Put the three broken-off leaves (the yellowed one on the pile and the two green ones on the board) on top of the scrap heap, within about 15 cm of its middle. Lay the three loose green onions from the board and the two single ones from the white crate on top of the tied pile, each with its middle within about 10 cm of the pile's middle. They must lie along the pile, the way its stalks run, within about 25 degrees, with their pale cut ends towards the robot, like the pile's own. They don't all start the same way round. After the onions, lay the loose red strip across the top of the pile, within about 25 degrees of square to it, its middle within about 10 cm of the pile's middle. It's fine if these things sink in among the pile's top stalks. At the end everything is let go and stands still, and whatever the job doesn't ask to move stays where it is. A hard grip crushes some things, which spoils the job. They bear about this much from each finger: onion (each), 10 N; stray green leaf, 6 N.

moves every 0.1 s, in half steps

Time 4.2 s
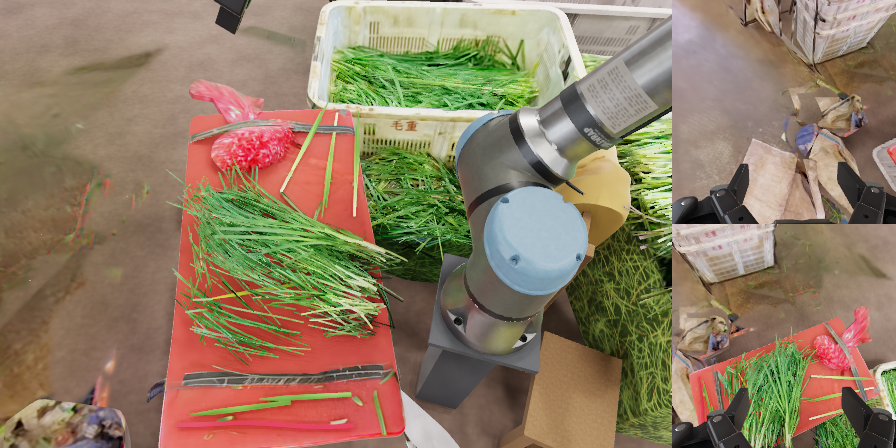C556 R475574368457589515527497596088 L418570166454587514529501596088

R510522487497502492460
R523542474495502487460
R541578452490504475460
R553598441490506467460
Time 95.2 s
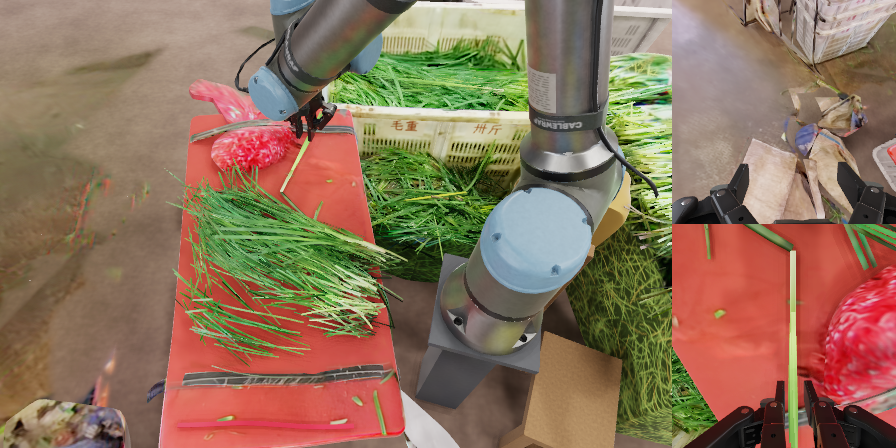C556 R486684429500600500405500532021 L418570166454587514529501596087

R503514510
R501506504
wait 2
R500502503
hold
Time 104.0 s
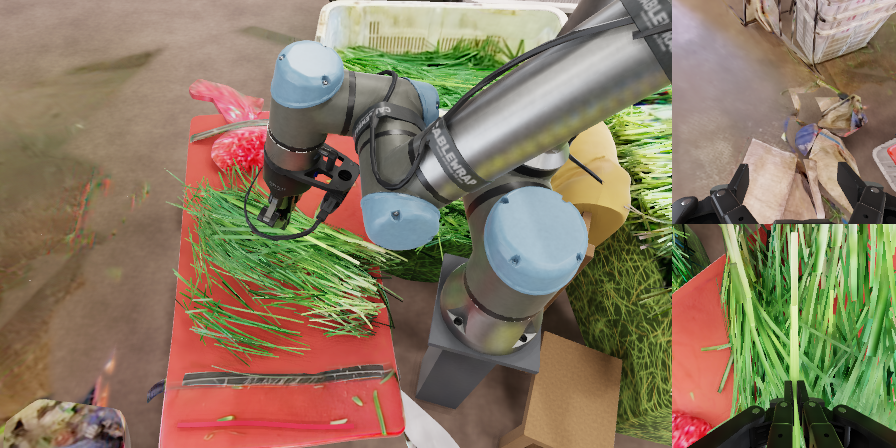C556 R479663359483599501458494410007 L418570166454587514529501596087

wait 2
R500522500
R500544500
R500558500
R500552500
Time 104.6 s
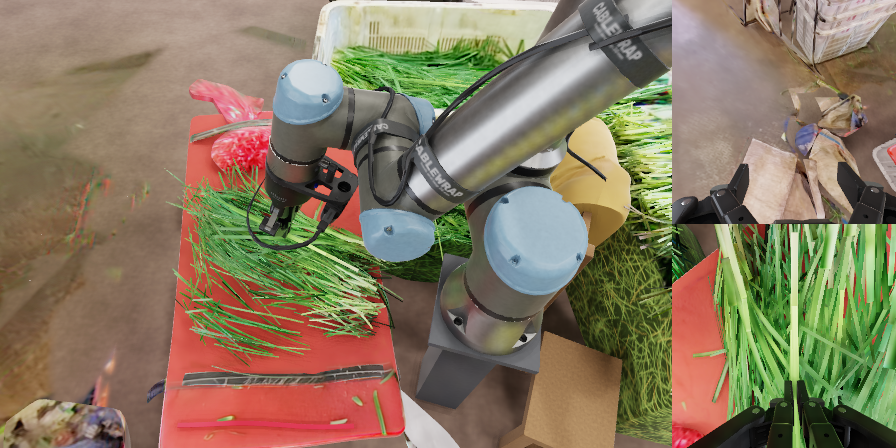C556 R479670359483599501458494410007 L418570166454587514529501596087

R500530500500500500518
R500512500500500500518
R500500500500500500517
R500500500500500500505
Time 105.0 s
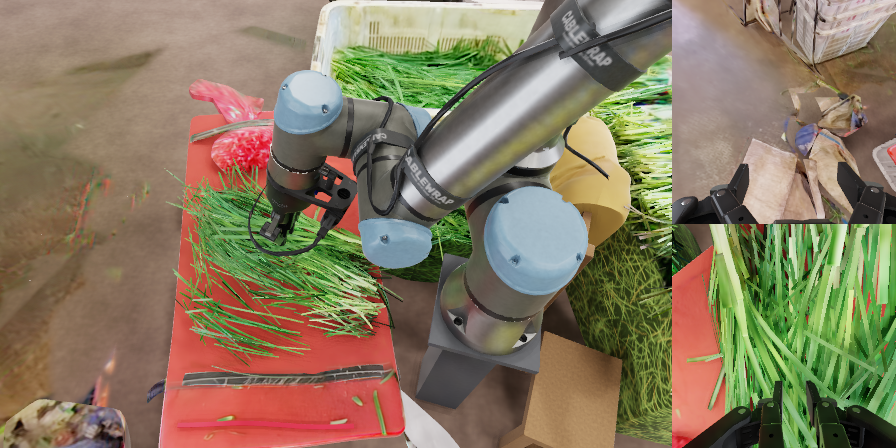C556 R479673359483599501458494410025 L418570166454587514529501596087

hold
hold
R499470493
R500440487
R496418450500494500500
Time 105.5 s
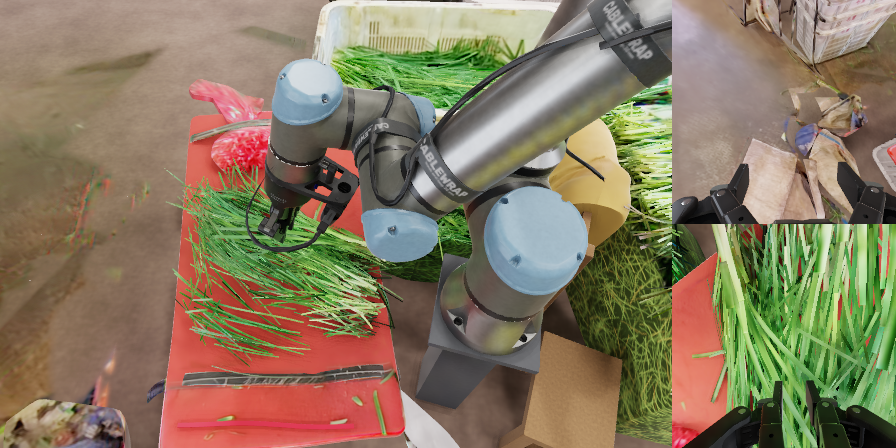C556 R479667357484599501458494409025 L418570166454587514529501596087

R496422420499488496500
R493456378499482493500
R492490364501480492500
R493520345501476492500
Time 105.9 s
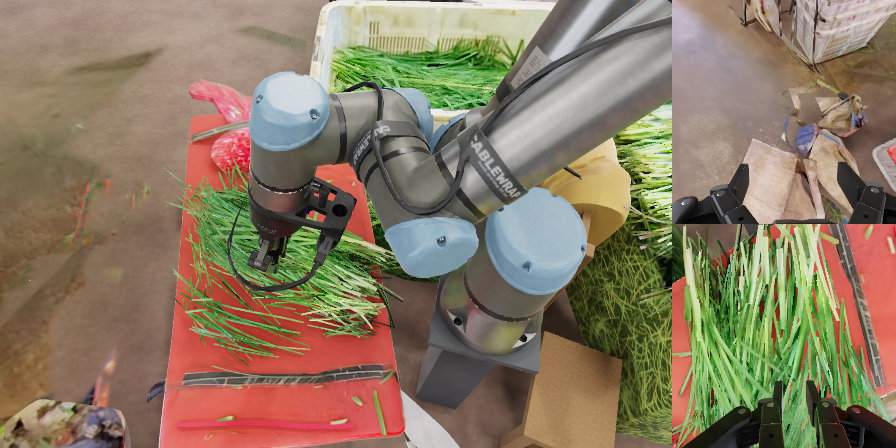C556 R478660336488599500468496405025 L418570166454587514529501596087

R495524341501474489500
R496526336501474489500
R495524334501474489500
R495528344503476490500
